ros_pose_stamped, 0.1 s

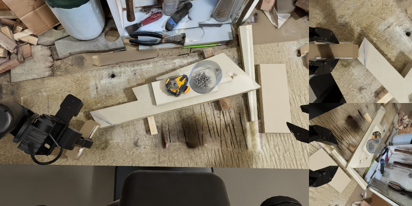R 275 -391 208, 49 46 -74, 74 -67 7, 62. L 214 291 89, 1 -1 -100, -49 -87 0, 40. Camera 152 7 854, 25 4 -97, 2 -100 -4
right_pose: {position: {x: 0.2747, y: -0.3914, z: 0.2075}, orientation: {x: -0.848, y: -0.387, z: -0.342, w: 0.116}}
right_gripper: {position: 0.0620}
left_pose: {position: {x: 0.2142, y: 0.2908, z: 0.0889}, orientation: {x: 0.967, y: -0.255, z: 0.008, w: 0.004}}
left_gripper: {position: 0.0397}

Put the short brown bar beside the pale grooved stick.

right_pose: {position: {x: 0.2748, y: -0.3823, z: 0.1981}, orientation: {x: -0.841, y: -0.420, z: -0.319, w: 0.122}}
right_gripper: {position: 0.0621}
left_pose: {position: {x: 0.2078, y: 0.2777, z: 0.0878}, orientation: {x: 0.974, y: -0.226, z: 0.008, w: 0.004}}
left_gripper: {position: 0.0000}
